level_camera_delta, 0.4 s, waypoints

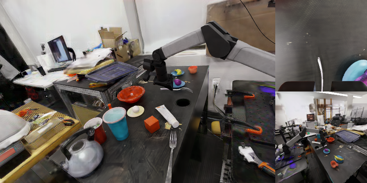R 116 407 702, 7 93 36, 47 -35 81, 1. Camera 439, -11 47 88, 97 22 0

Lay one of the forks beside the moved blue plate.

R502511507500502500499
